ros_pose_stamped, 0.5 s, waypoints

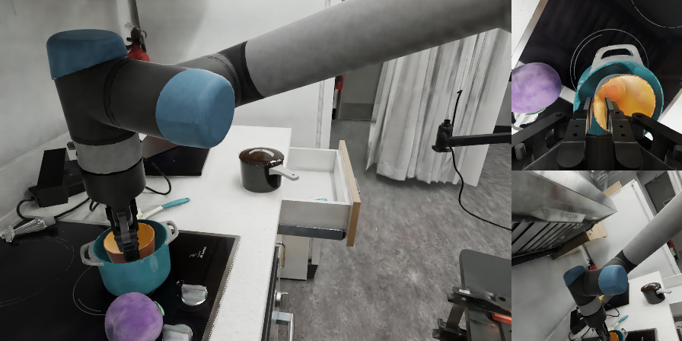R 718 174 289, 10 -8 -99, 75 -65 12, 16. Camera 375 444 614, 39 -81 -45, -90 -43 0
pose: {position: {x: 0.7178, y: 0.1743, z: 0.2886}, orientation: {x: 0.908, y: 0.414, z: 0.029, w: 0.055}}
gripper: {position: 0.0157}

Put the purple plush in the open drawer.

pose: {position: {x: 0.7143, y: 0.1766, z: 0.3218}, orientation: {x: 0.908, y: 0.414, z: 0.029, w: 0.055}}
gripper: {position: 0.0155}
